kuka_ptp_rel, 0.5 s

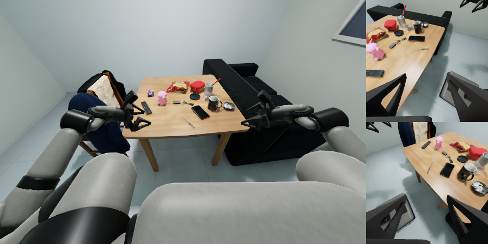R joints 23 59 40 -137 36 39 -62, 468 -241 235, 43 70 -57, 85 -53 -1, 89. L joints 23 59 40 -138 37 38 -62, 469 239 239, 43 -71 -56, -85 -52 -1, 90. Torso joints 629. Base. Camera 67 60 615, 70 0 -71, -1 -100 -1

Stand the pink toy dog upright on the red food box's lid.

L: GRIP(89.3)
SET_base({forward 24.6, left 1.6, turn_left 0.00})
